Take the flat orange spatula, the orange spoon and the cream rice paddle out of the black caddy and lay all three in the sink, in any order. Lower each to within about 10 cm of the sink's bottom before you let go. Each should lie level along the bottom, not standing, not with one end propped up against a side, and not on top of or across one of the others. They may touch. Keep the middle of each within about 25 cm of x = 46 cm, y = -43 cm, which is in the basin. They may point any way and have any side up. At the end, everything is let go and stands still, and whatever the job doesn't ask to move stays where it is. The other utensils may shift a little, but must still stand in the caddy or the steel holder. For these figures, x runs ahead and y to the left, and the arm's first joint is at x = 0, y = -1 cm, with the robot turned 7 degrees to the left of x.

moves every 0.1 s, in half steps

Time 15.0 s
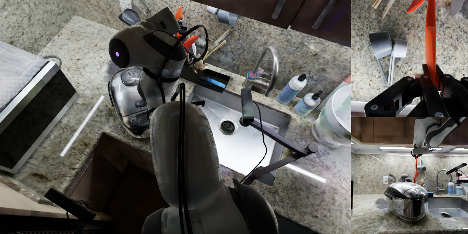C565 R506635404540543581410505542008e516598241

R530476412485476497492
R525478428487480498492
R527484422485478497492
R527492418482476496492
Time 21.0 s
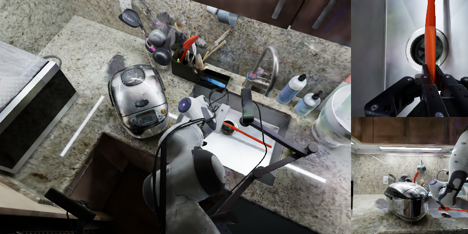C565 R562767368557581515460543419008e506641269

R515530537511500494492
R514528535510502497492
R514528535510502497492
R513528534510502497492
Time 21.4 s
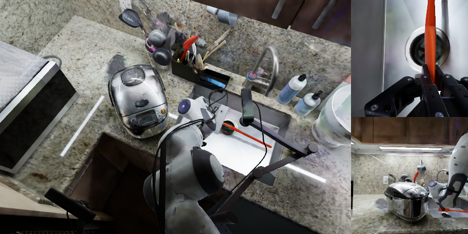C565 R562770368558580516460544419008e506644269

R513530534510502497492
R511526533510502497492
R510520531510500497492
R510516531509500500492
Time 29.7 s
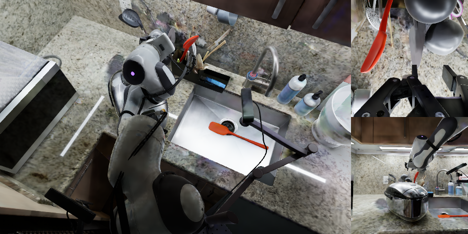C565 R490667415519549585404490528039e491622250

hold
hold
R503496496
R503498496
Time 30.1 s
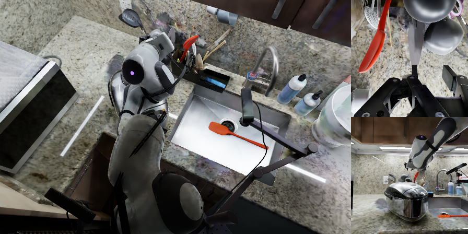C565 R490667416519549585404490528039e491623250

R503500496
R502500495
R502498495
R502500495
R502500495
R502500495
R502500495
R502500495
R502500495
R502500495
R500498496
R500498496
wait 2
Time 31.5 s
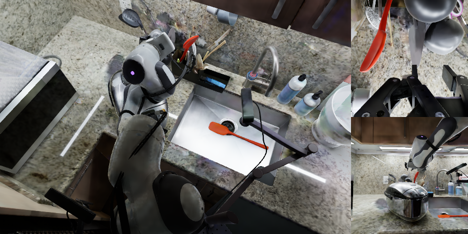C565 R490667415519549585404490527039e491623250

hold
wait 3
R517508523
R532516544
R543526568
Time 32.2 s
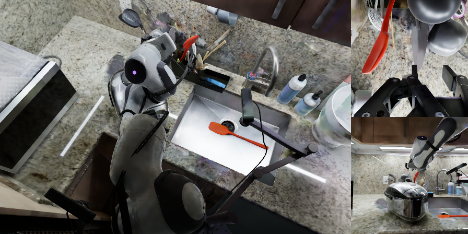C565 R492668416519550584404490528039e492623251

R545532589
R531526579
R517530579
R504536575
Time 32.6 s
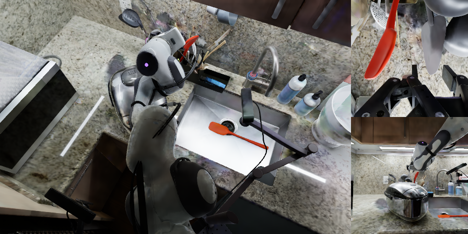C565 R499671425519550584405490528039e499628259

R496536570
R496534565
R501530549
R504528534
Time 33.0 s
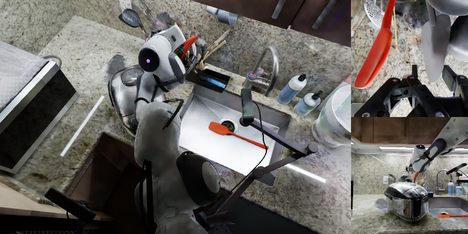C565 R499674430519550584404490528039e502634264

R506528520
R506530511
R503524510503500501462
R502520508504500503462
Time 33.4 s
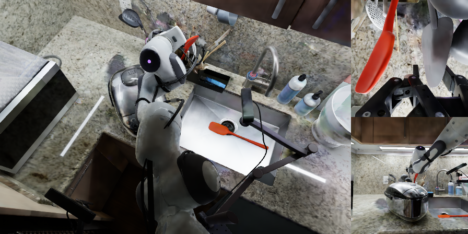C565 R501675431520550584404491528030e502635264

R501516506504500503465
R500516504504500503475
R501516502504500503485
R500518500501500502495
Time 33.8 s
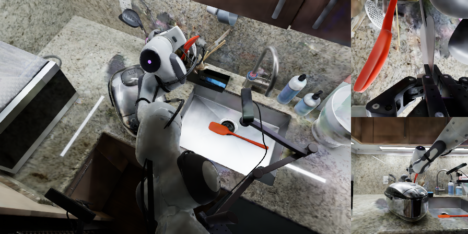C565 R500675431520550584404491528004e502635264

R499516498
R499514498
R499516498501500502524
R499518498501500502524
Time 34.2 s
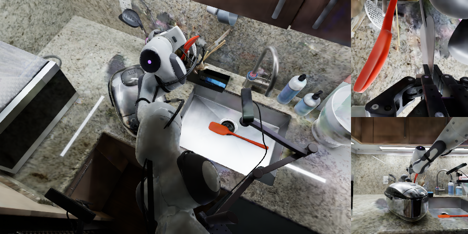C565 R500675431520550584404491528011e502635264

R497508481501502502522
R495494464504502503512
R498480440505504504500
R504472418504508507500
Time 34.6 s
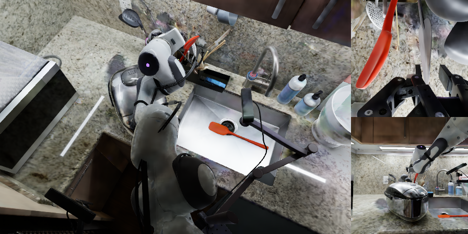C565 R499674427520549585404491527029e499631261

R509480427502508508500
R529498435501514511510
R545512449504518512510
R554518460507518512507
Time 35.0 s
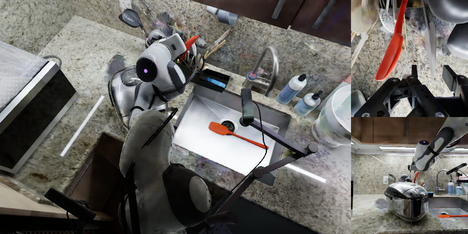C565 R502672418523550583406488533039e494624254

R548516470508516511500
R539514479507514510500
R529510487507512510500
R523506492507510510500
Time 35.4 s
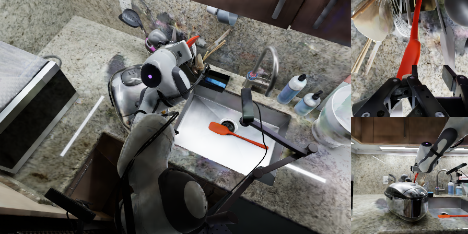C565 R508675415527550582409485539039e493623252

R518504495507508510500
R517502498509508509500
R517502498509508509500
R515500499509506509500
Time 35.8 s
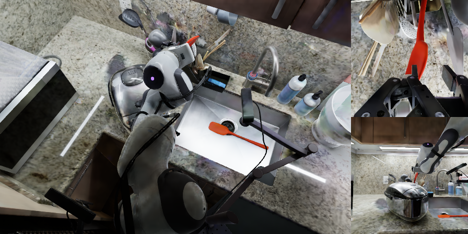C565 R511676413528550582410483541038e492623251

R510500502508506507500
R506498503507504505500
R502496504507504505500
R498494505507502505500
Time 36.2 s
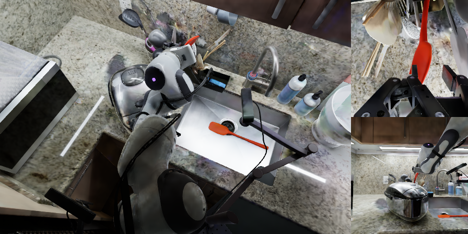C565 R512676413529550582411483542038e492623251

R498494505507502505500
R498494505507502505500
R500496504506502503500
R500498504
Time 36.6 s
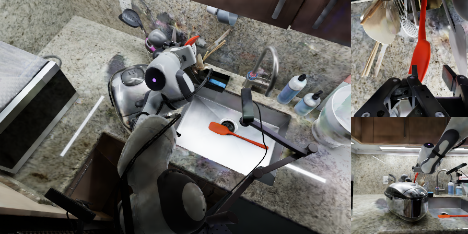C565 R512675413528549583412480542038e492623251

R500502504
R500502504
R500504504
R500502504
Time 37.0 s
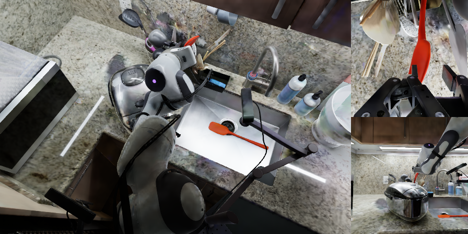C565 R512676413528548583412479542038e492624251

hold
R497498504
R497496504
R497496504
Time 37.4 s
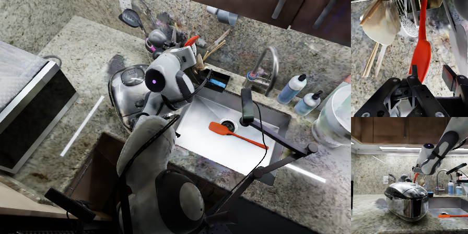C565 R512676413529548583412479542038e492624251

R499498503
hold
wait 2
R507514521
R513526541
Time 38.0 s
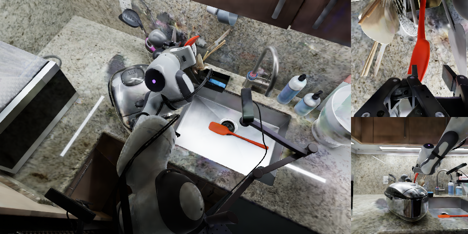C565 R512676414529547583412479542038e492625252

R519540560
R521550573
R520546571
R514538565
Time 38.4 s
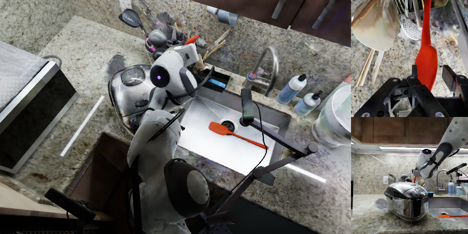C565 R516682422529547583412480542038e496631259

R507528551
R500518538
R495508525498500501462
R495502516496500502462
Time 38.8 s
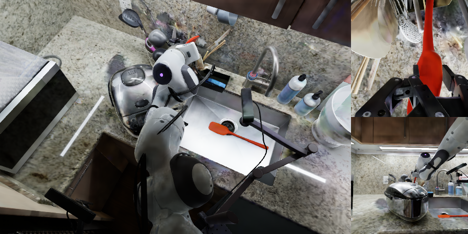C565 R517685427529547583412480542030e499637264

R496498509497500504465
R497496506497500504475
R499498503496500502485
R499498503496500502485
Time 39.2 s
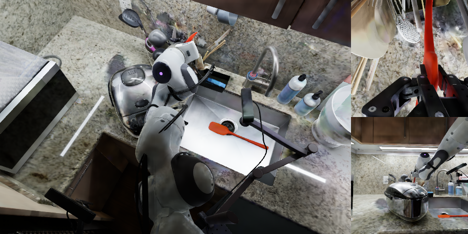C565 R517685428529547583412480542016e500637264

R493486508494500497485
R487476514489500492490
R489452508490500490490
R491428505493498490490
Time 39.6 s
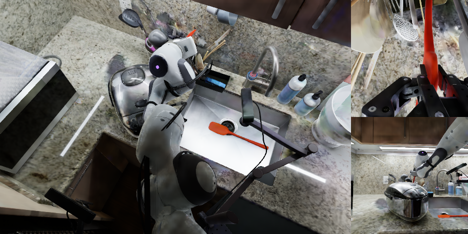C565 R515682430531550581412482544016e501637265

R499406494495496491490
R508390485498496492490
R509380479497498495490
R508378473
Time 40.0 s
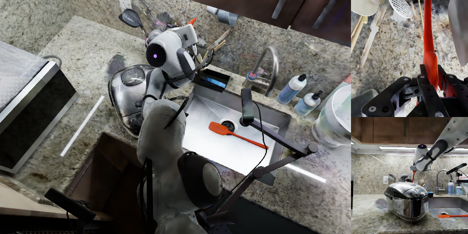C565 R515667430531549582412482544016e503631263

R506386469495498496490
R501392468495498496490
R501430472494496497490
R501464477494496497490
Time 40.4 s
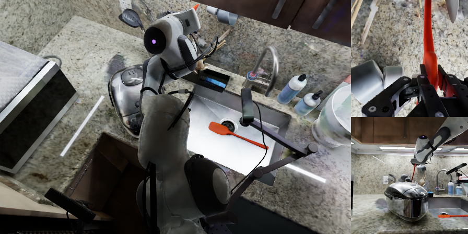C565 R516652428531549582412481544016e505624260

R501492481494496497490
R500506484494498494490
R501510486494498494490
R503508485494498494490
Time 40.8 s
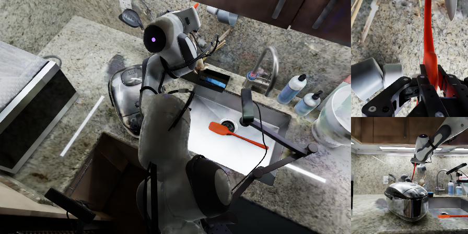C565 R515651427531549582412483544016e505623260

R503504485495498496490
R501500488
R499496489
R499496494
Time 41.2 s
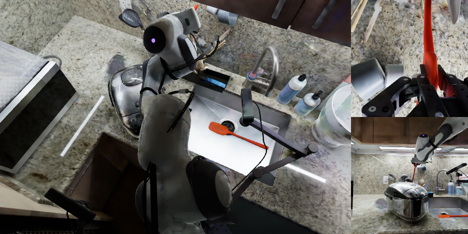C565 R516652426531550581411485543016e505621259

hold
hold
hold
hold
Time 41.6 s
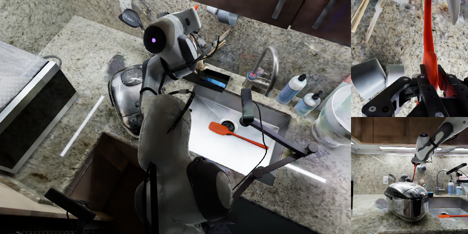C565 R516651425531551581411485543016e505620258

hold
R500498504
R500498504
R500498504
R500498504
R500498504
R500498504
R500498504
R500498504
R500498504
R500498504
R497488477
R495476448501498497490
R494476442
R491474419497496499490
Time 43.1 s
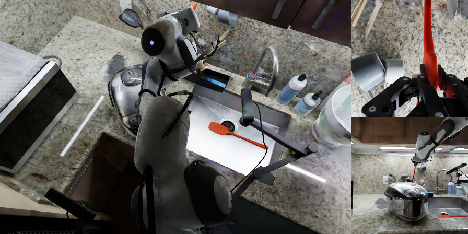C565 R515649424531548582410487542016e503619256

R490474404496494500490
R489472390493492499490
R495486405492494502490
R492490400489492501490
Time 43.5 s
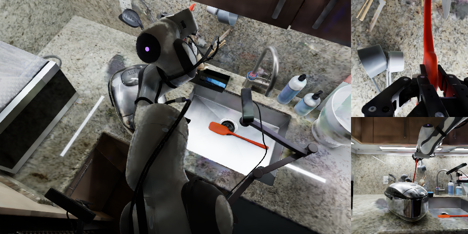C565 R512642413529548583408490538016e501609245

R490494396489488497490
R488490388487484493490
R490498405489486497490
R498522403481484494490
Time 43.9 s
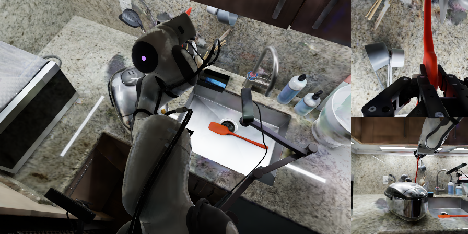C565 R509638402527549583406495533016e502600235

R508544400476480490490
R512552408476480488490
R518570418473478487490
R524586431471478488490
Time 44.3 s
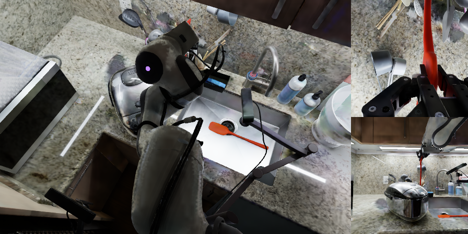C565 R511644392525555580404507526016e506595229

R529594439471480488490
R530600446468480487490
R527600452468480487490
R528598455470480486490
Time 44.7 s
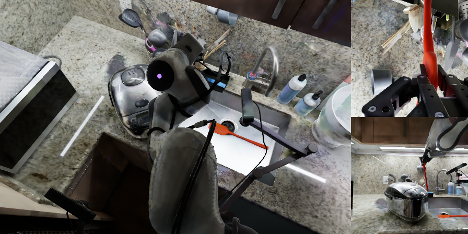C565 R515657387524563574403518516016e511592228

R531598456470480486490
R532598454469480485490
R530594455469480485490
R532594454469482485490
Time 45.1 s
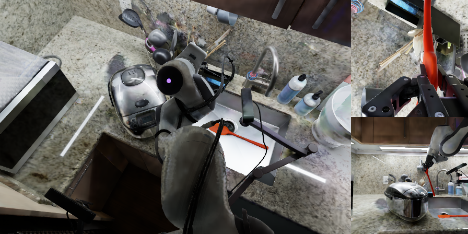C565 R520671383523570567404529503016e514592231

R531594452467482486490
R531592452467482486490
R531592452467482486490
R534594453469484485490
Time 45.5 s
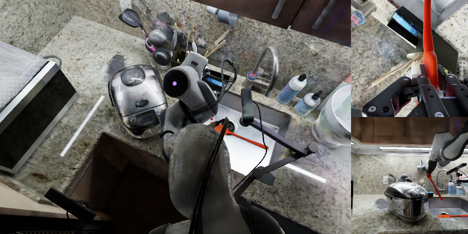C565 R525684379525577559408538490016e516593234

R532594454469484485490
R532598454469484485490
R534600457469486485490
R535602459469486485490
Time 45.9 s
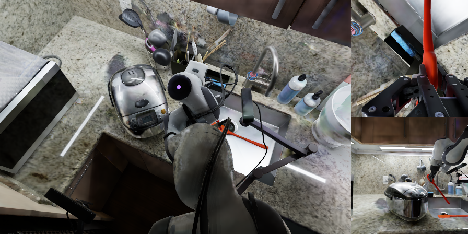C565 R529697374527582551413543476016e517595238

R536604461470486482490
R536606461470486482490
R537604462470486482490
R537604462470486482490
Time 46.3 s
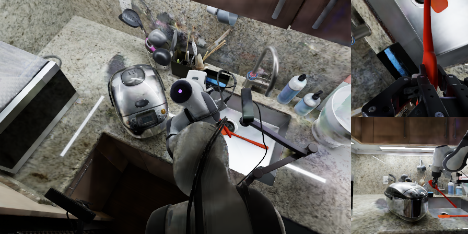C565 R534710369531585542420548463016e516598242

R537604462470486482490
R538600464470486482490
R539598466469486480490
R540596469471486479490
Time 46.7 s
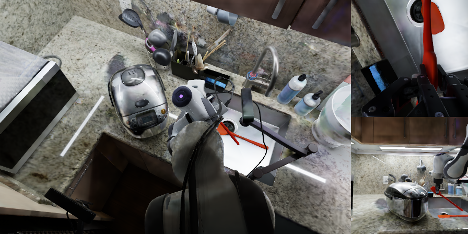C565 R538725364535588533428548449016e515603248

R538588473471486479490
R541590474472484477490
R542590473469484476490
R541584476473486478490
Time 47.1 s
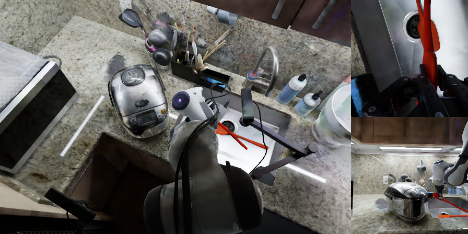C565 R543737360541588525438547437016e514609253

R540586477473486478490
R541588478473486478490
R540590477474486477490
R535590481478488480490
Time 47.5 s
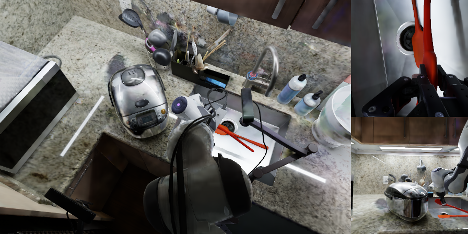C565 R547749357547586518448543427016e512616259

R531584486482490483490
R526574489485492485490
R523562492487496489490
R520544494491498491490
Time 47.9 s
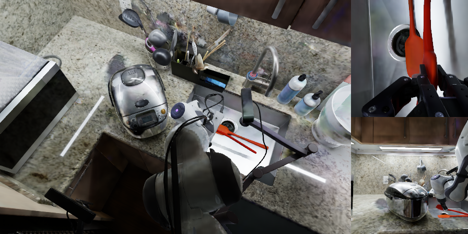C565 R549760355551585514453541422016e510623263

R518536495494500492490
R516528496494500494490
R515526494495500496490
R513526495495502496490
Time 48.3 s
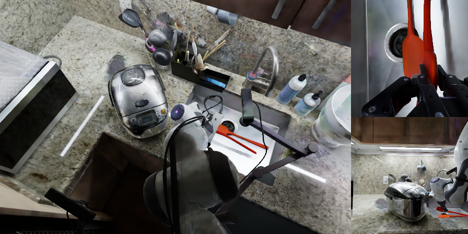C565 R550764355552585514455540421016e510627265

R515524494495502496490
R513524495
R514524492
R512520493
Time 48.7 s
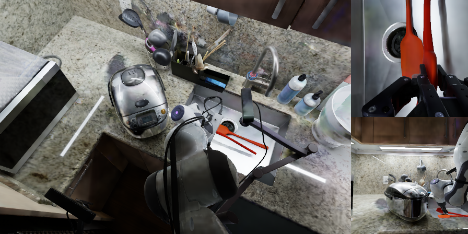C565 R550767355552584513455540420016e510629266

R512514493
R511510494
R511506494
R511504492
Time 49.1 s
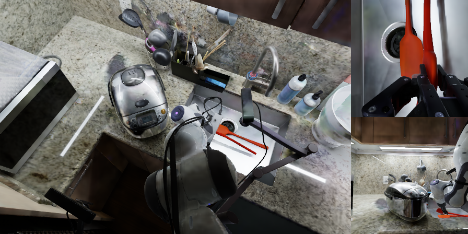C565 R550768355552584513455540420016e510630266

R510504493
R508502494
R505500497
hold
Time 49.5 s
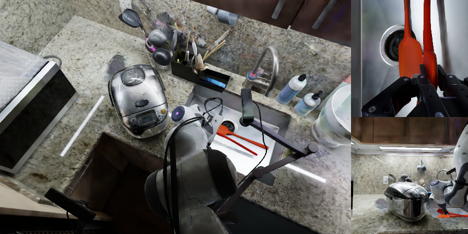C565 R551769354553584512455539420016e510630266

hold
hold
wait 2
R498514496
R497528495501500497490
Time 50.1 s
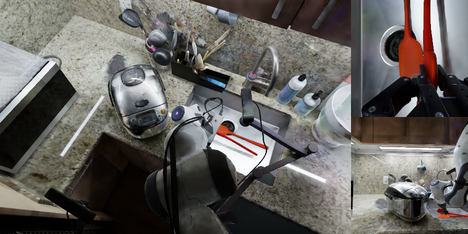C565 R552769354553584511455540420016e510631267

R497528495501500497516
R495524498501498497516
R494514501502498499516
R493508504503498501507
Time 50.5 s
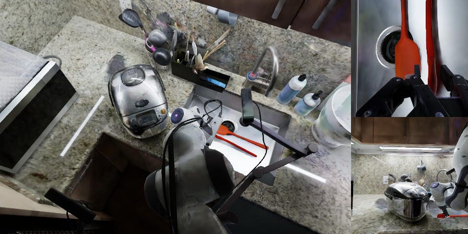C565 R552772353555583511455540420032e509633267

R485494485
R476482467
R472444469506502503500
R473406474511504508500
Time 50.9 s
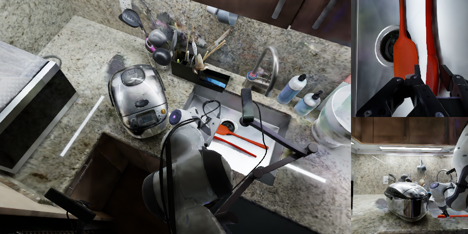C565 R550772352555583511456541420031e508632266

R470386491522512516500
R468380499533516523500
R466392504538520529500
R463408504541522530500
